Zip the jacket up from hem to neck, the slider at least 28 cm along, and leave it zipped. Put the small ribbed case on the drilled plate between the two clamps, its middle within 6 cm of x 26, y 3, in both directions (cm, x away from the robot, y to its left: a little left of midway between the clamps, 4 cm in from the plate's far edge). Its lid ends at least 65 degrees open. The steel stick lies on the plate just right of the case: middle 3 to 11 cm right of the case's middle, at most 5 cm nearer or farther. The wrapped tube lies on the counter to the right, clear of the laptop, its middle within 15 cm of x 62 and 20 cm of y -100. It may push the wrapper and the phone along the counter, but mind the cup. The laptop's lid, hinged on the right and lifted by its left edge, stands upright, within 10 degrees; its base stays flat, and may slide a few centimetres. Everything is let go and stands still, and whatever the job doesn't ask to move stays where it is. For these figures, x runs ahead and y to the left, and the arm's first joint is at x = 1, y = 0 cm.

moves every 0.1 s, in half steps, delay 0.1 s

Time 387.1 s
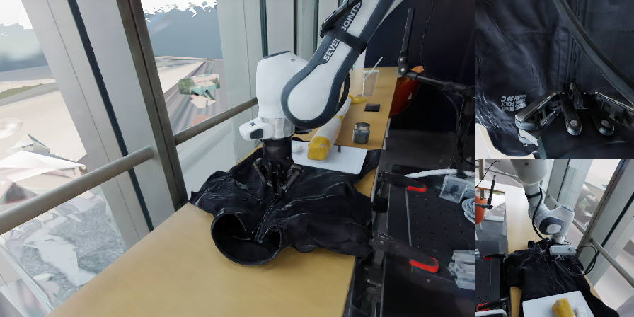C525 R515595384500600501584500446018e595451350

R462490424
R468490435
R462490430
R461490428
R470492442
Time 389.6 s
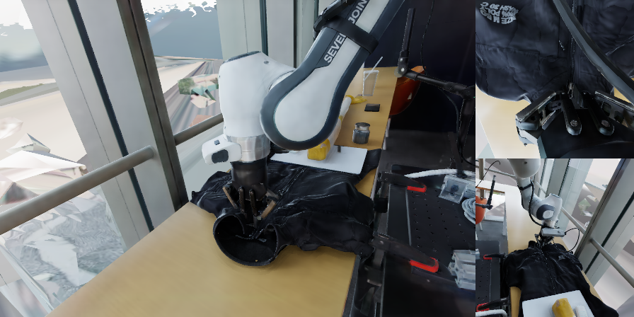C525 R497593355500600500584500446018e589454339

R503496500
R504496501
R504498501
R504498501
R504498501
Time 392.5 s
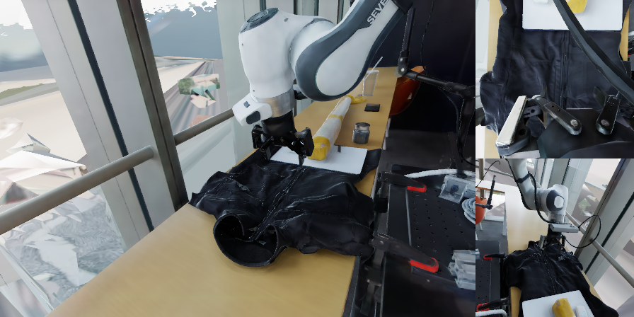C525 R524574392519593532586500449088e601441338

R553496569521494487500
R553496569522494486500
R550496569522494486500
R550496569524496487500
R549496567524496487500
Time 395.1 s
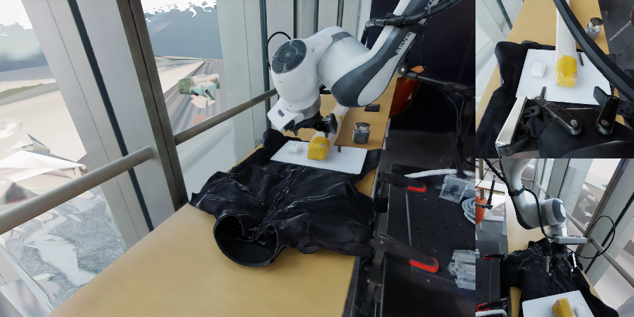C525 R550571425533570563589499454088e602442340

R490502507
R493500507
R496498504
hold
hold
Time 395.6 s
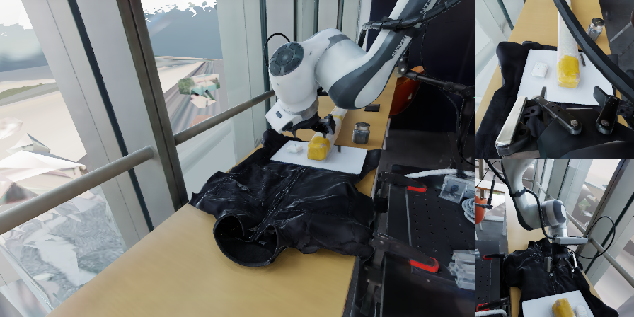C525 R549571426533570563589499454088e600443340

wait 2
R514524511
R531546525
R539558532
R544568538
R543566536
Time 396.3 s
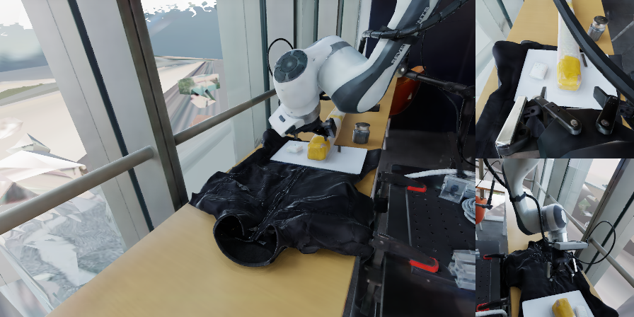C525 R551576430533570563589499455088e599444342

R531552528
R524542527
R514534525
R510528527
R505520521
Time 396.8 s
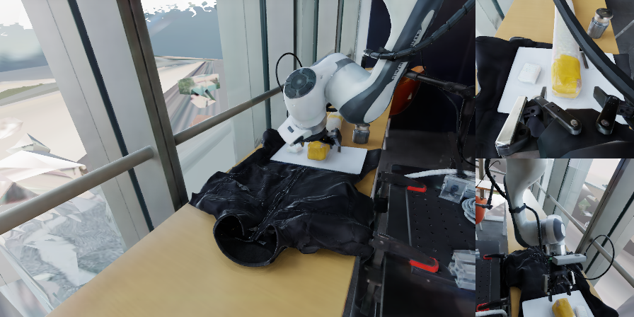C525 R557585435533570563589499455088e596449345

R503520520
R503518517
R503518517
R504518518
R504516518
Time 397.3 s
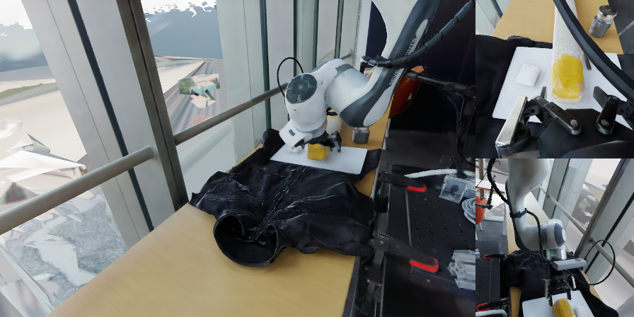C525 R559588437533570563589499455088e594451347

R504516518
R504512515
R503510511
R500506508
R497504506
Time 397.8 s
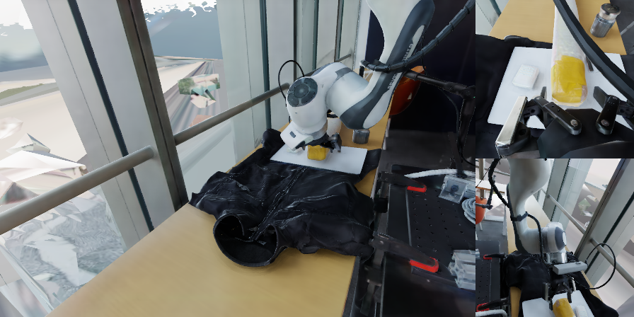C525 R560590439533570563589499455088e593453348

R499502504
R499502504
R500502503
hold
hold
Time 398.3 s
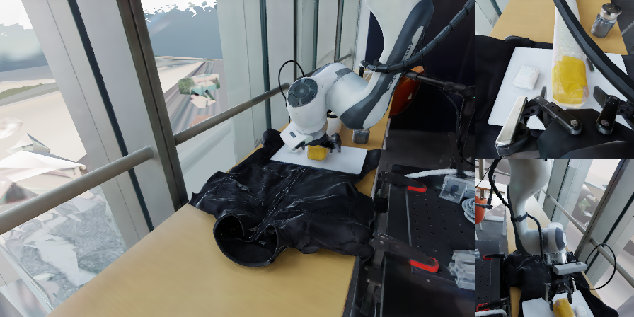C525 R560590440533570563589499455088e593453349

hold
hold
hold
hold
hold
R501500501500500500460
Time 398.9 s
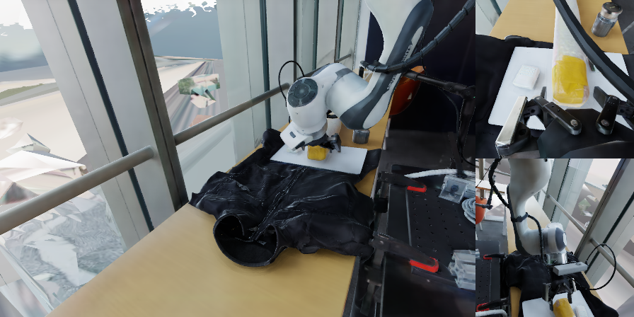C525 R559591440533571563589499455088e593453349

R501498501500500500460
R501498501500500500460
R500498500500500500460
R499500499500500500460
R501500499500500500460
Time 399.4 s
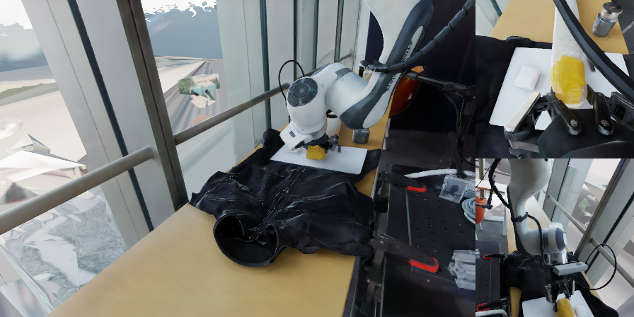C525 R559590440532571563589500454057e593453349

R501502499500500500460
R501502499500500500460
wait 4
R501486501
R500470503
R496464518500494500490
R491460535500490500490
R495460562500488500490
R497460586499484499490
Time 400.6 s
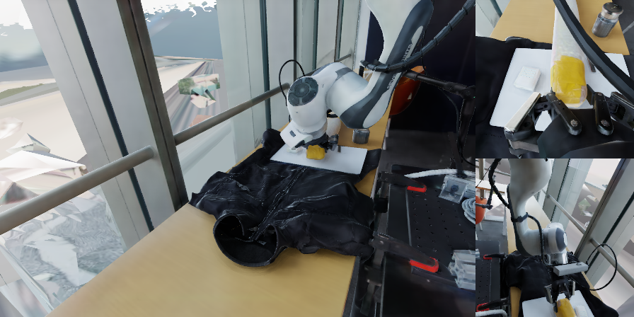C525 R559590441532571563589500455057e594453350

R508462603500486497490
R517466612500488497490
R518474602501490496490
R523478600503492497490
R524480599503494497490
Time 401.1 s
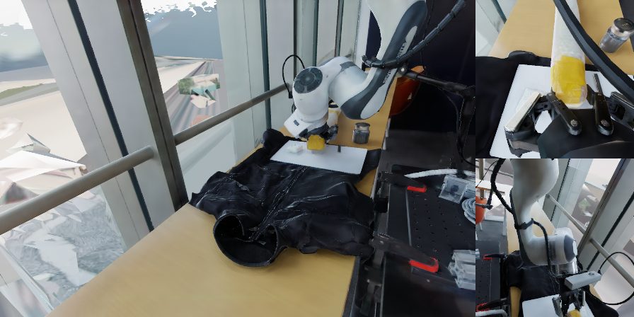C525 R564588456529572563591500458057e597455356

R522480592503496497490
R525478597503496497490
R528476603503496497490
R525476597
R528476600
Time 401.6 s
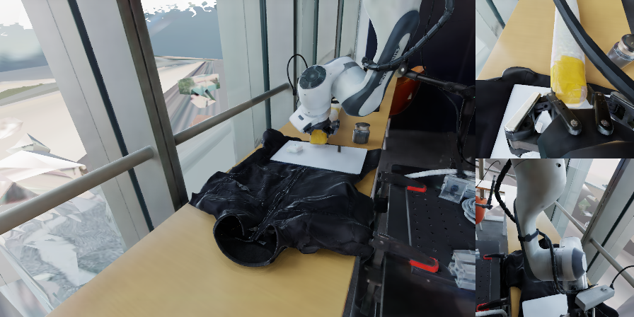C525 R570588469529572563591500458057e598458363

R528476603
R524478596
R525478600
R527478601
R520478589
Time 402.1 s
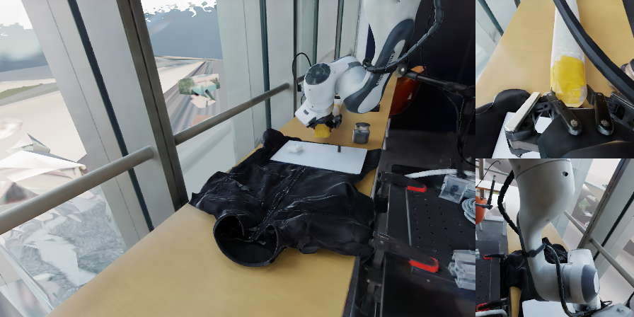C525 R578588484529571564591500459057e601463370

R517486583
R512490576
R505492566503500500490
R504494562
R502494555
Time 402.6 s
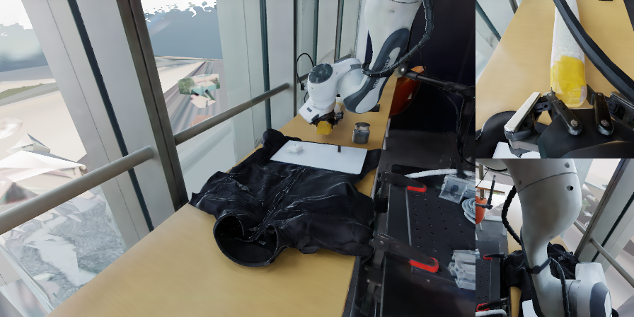C525 R583589495529571564591499459057e604468376

R501492551
R499490544
R499492538
R499494535
R498498534
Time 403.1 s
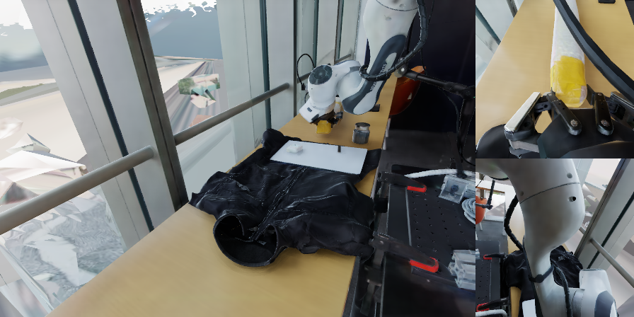C525 R585590500530570565591500458057e605471379

R500500534
R500502534
R499502527
R497502523
R495502517
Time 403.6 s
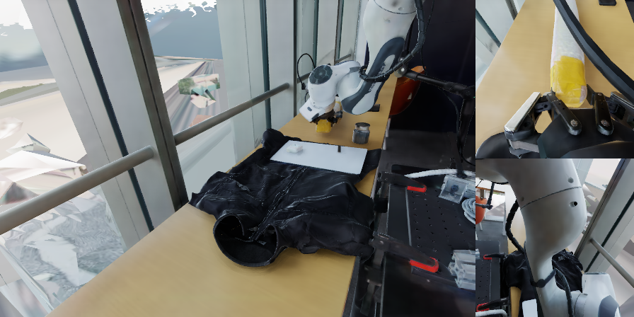C525 R586590503530570565591500458057e606473380

R495502514
R495502514
R493502513
R494502511
R496502507
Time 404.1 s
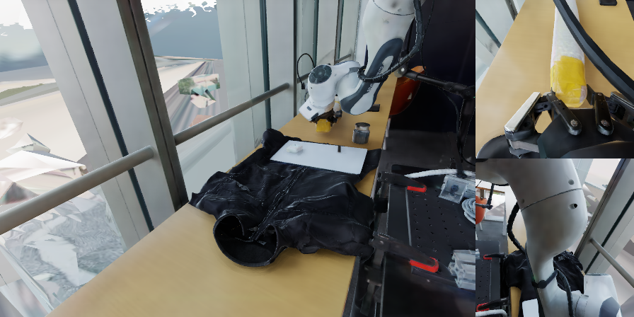C525 R586590505530570565591500458057e606474381

R496502504
R496502501
R496502499
R496502499
R496502496
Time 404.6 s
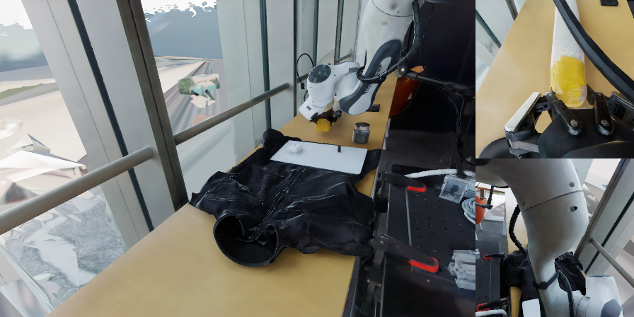C525 R586590505530570565591500459057e606475381

R496502496
R496502496
R496502496
R496502496
R496502496
R496500496500500500531
R496500496500500500531
R488470480500500500531
R485436463500502500524
R478410445501506499514
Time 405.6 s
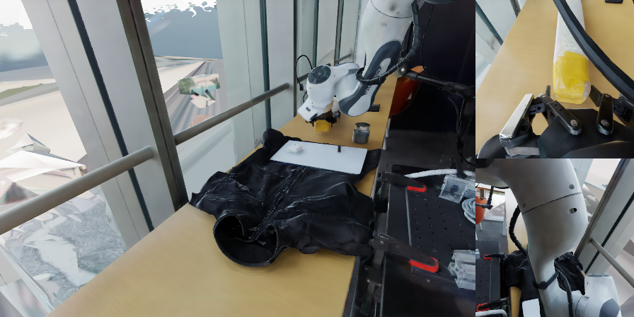C525 R583591504527571565592500461083e605473380

R472392423503510497505
R470410407501514496500
R469434397503520494500
R475458400503524494500
R476474404504526496500
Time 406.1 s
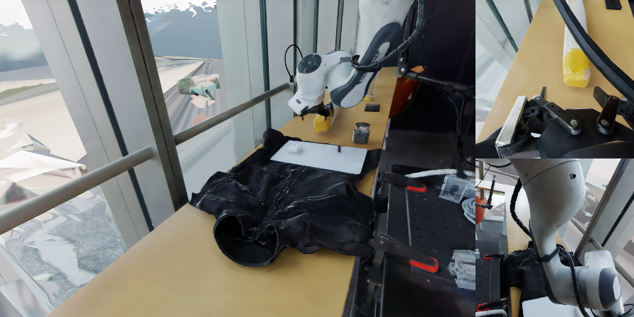C525 R569580493528570566592500461088e602466373

R476478410506526494500
R479478415507526496500
R478476417507528496500
R476474418507528496500
R476474421507528496500
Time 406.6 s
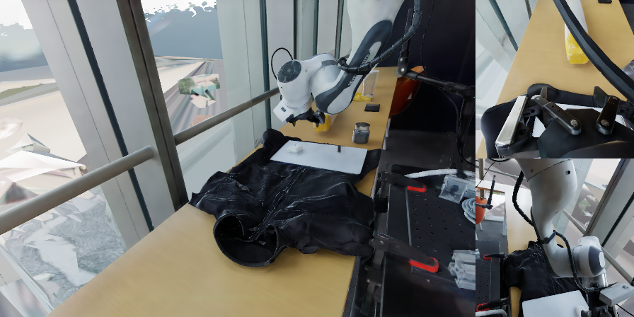C525 R559582480534568565589499455088e596465366

R471472424508526497500
R468470427508526497500
R468470433510526496500
R467472434510526496500
R465476435511526497500
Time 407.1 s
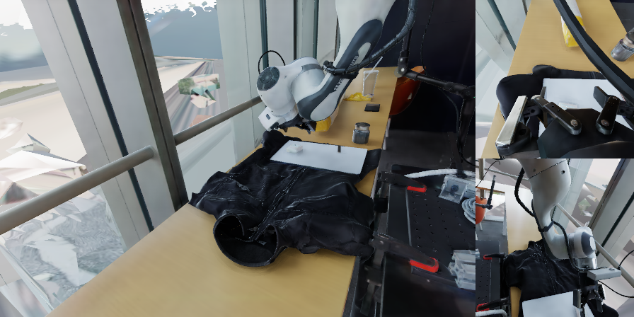C525 R548582466540567563586498448088e591465360

R465480441513526496500
R481482459510522496500
R487482468510520496500
R494482475510520496500
R497480477510520496500
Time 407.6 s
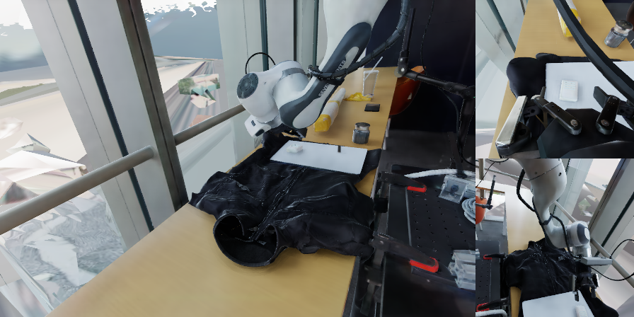C525 R538582455544565562582498443088e586468355

R498478479510520496500
R500478480510518498500
R503476483510518498500
R505476486508518497500
R508474486508518497500
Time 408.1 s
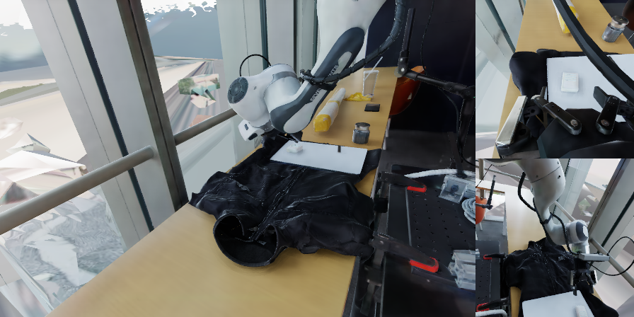C525 R534583451546564561581498441088e584470354

R507476487508516497500
R508476486508516497500
R513476490508516497500
R517474494508514497500
R520474497508514497500
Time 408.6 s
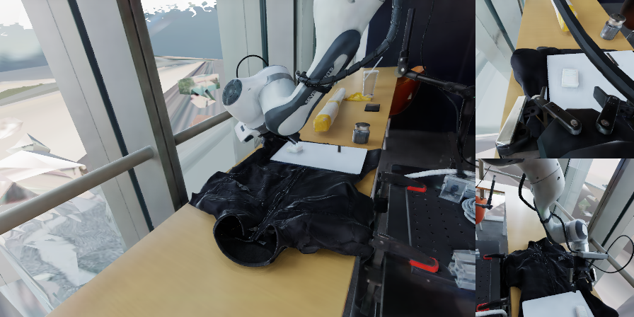C525 R532583449547564561580498440088e583471353

R521474498508514497500
R523474500508514497500
R521474498508514497500
R518476498507512498500
R513482498504508499500
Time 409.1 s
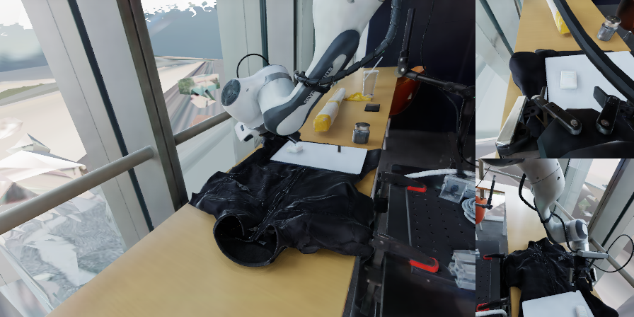C525 R533582449550563560578499437088e583472353

R510488498
R506492500
R506494500
R503496500
R501496499
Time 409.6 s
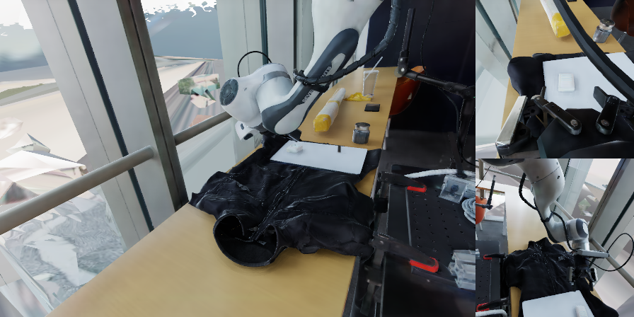C525 R534580449552561560576500435088e583472353

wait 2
R503500497
R503502497
R503502497
R503502497
hold
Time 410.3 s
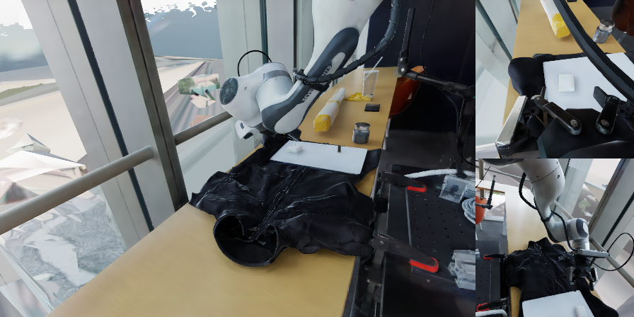C525 R534580449552561560576500435088e583471353

hold
hold
hold
hold
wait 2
R506526506508498491478
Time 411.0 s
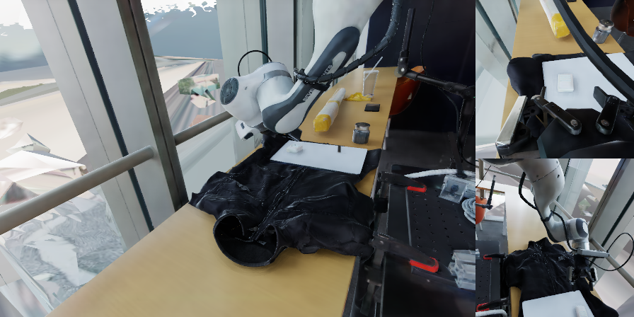C525 R535580449552561560576500434088e583471352

R513544510515496487478
R516554513520496483480
R514556522522496486491
R510548527520496488500
R503534531518496493500
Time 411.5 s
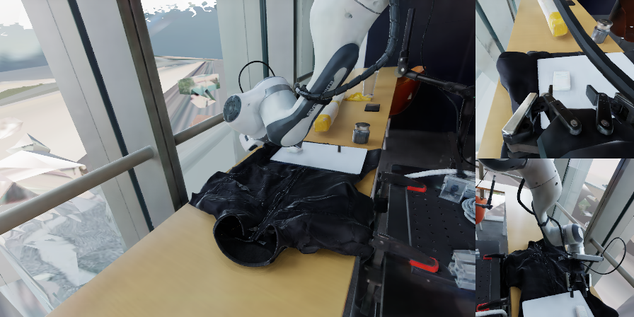C525 R539588448555555562576497435066e580476352

R498524537515496496500
R493518535514498497500
R491516535511498500500
R489518534511496500500
R491520533510496501500
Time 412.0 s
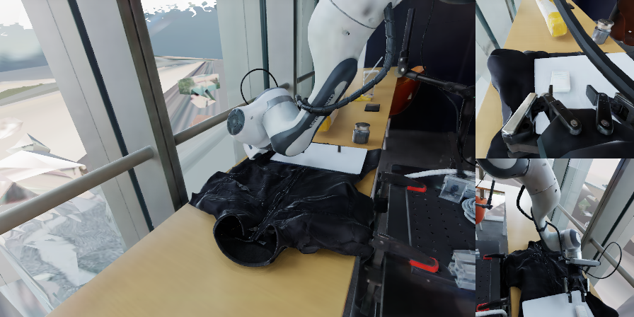C525 R541591450557552564576497435066e579479352

R492522534510496501500
R491522533510496501500
R488520533509496503500
R485516530509496503500
R483514529509496503500
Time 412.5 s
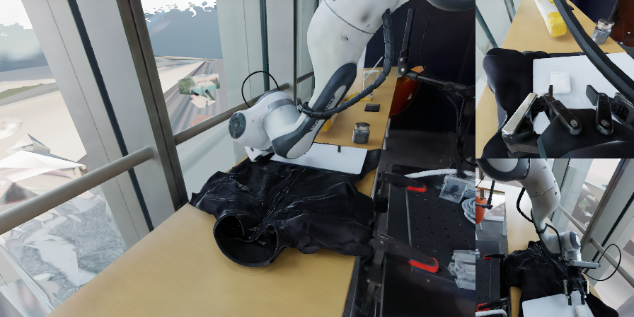C525 R542593451557551564576496435066e579481352

R482512527509496503500
R483512526509496503500
R486512523506496503500
R490510516
R494506509
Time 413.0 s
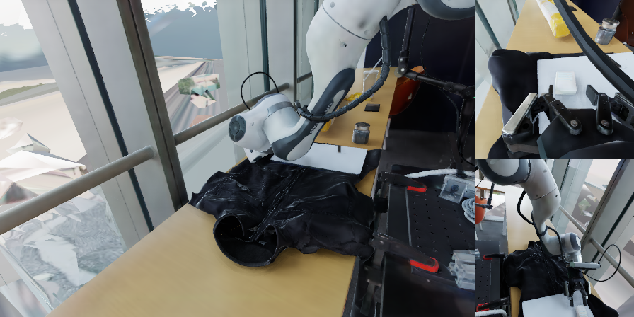C525 R541594453556550566577499436066e578483353

R497500503
hold
R499498496
R500498494
R503498494
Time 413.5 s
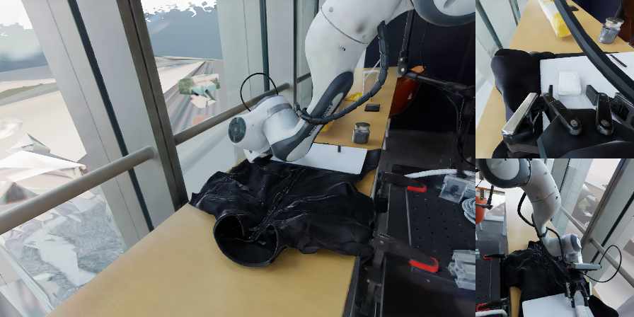C525 R540594455555550567577500436066e578485354

R503498494
R504498496
R504498496
R503498497
R504498499
R504498499500502500460
R504498499500502500460
R503498497500500500460
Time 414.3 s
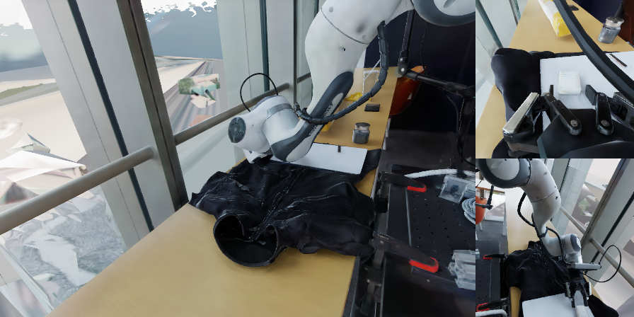C525 R540594455555550567577500436058e578485354

R503498497500500500460
R503496497500500500460
R503496497500500500460
R503498497500500500460
hold
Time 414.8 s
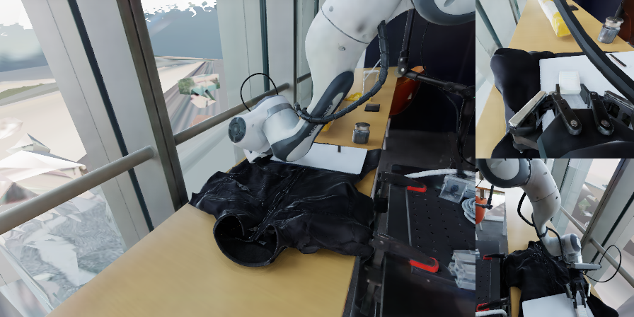C525 R540594454555550567577500436042e578485354

hold
hold
hold
R500470497
R501440496
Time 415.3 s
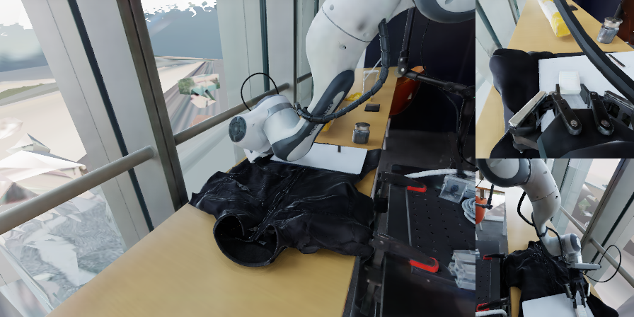C525 R540594454555550567577500436042e579483353

R512432470497500500490
R526436442
R537448422494498497490
R545460407493498496490
R550468403493498499490
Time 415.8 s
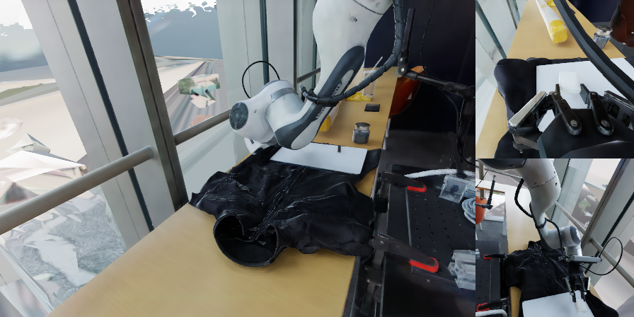C525 R542585448555551566577500437042e581473350

R552470403493498499490
R543476430494498500490
R543476430493498502490
R543478430494498503490
R546478422493496502490
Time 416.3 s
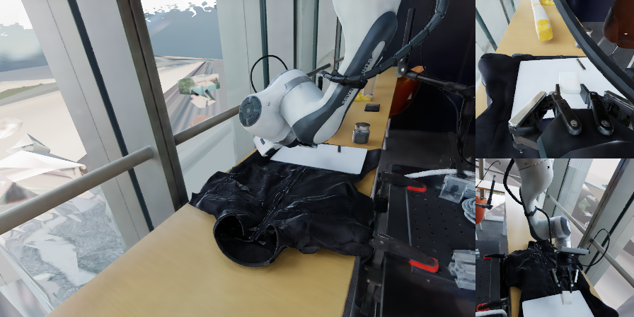C525 R550581432555554564578496437042e586459344

R535480439494496503490
R534480433494498503490
R537482430494498503490
R543482422494498503490
R532486439
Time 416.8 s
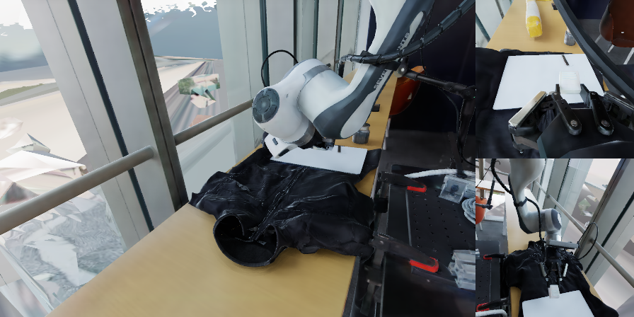C525 R557578418553556563579494439042e592450339

R535486436494498503490
R534488433494498503490
R540490425493498504490
R530490440494500503490
R533492437494500503490
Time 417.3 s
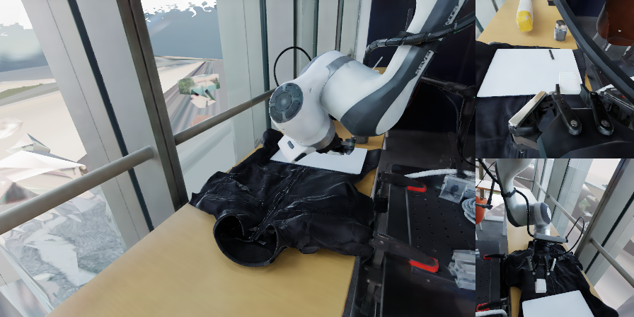C525 R562577406552558562580492440042e598444335

R536494432494500503490
R541496420492500503490
R532498436492502503490
R533498432492502503490
R534500427492504503490
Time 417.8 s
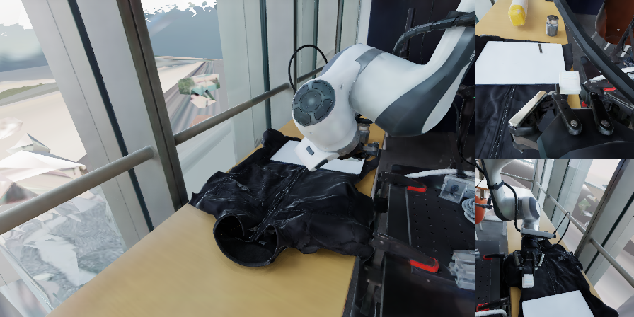C525 R569576394550560563582491443042e603438332

R538504415490504504490
R530504432492506503490
R532504427492506503490
R534504425490506504490
R538506415489504503490
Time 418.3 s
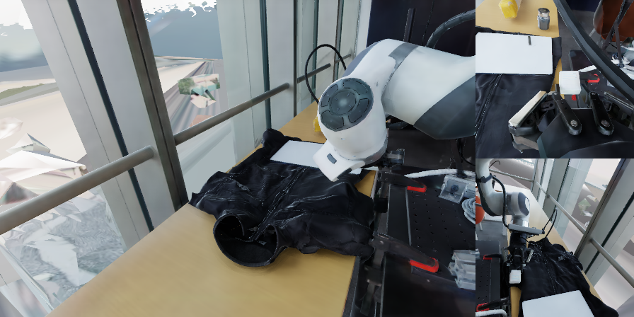C525 R575577381549562561582490444042e608435328

R529504430492504503490
R529502427492504503490
R530504423490506504490
R536506412489506503490
R529504430492506503490
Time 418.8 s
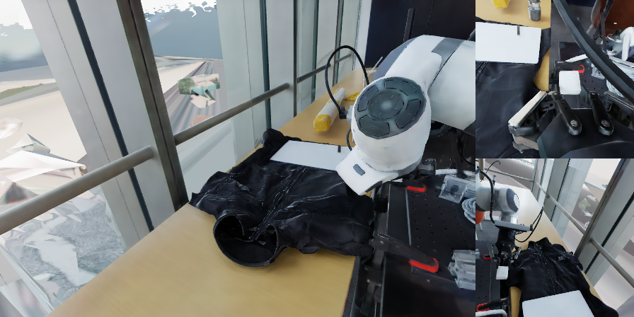C525 R581578368548564560583488446042e612432325

R529510427492506503490
R530516426490506502490
R530520423489506503490
R525534435490506502490
R518544447490506502490
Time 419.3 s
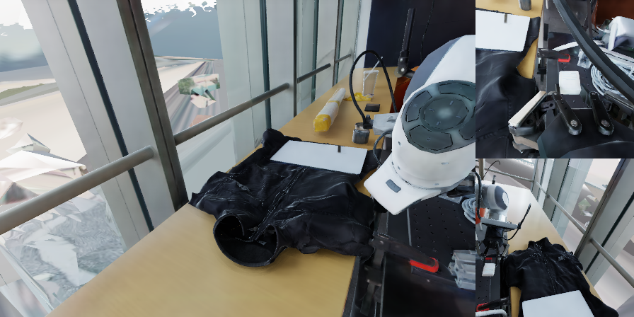C525 R589581354547567557584486448042e615431322

R511542463492508500490
R505546472493508499490
R500548477493508499490
R495546479493508499490
R494542480496508499490
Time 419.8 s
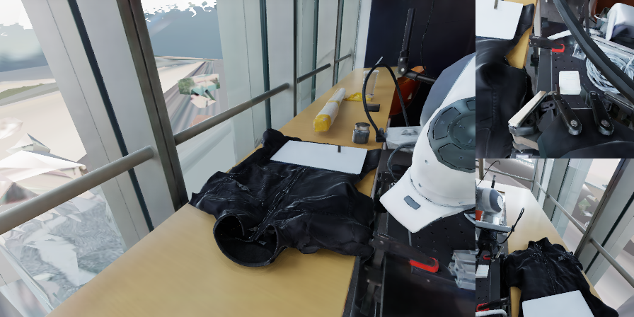C525 R591586350546569555584485448042e613432322

R491532486496508499490
R484528487496508499490
R479528488494506500490
R476528488494506500490
R477530486494508500490
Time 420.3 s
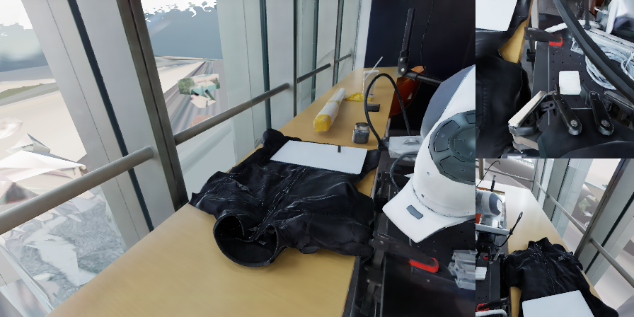C525 R592590348547570553584484448042e610433322

R479528488496508499490
R479524490496508499490
R480520492496508499490
R482518493496508499490
R483516495497508500490
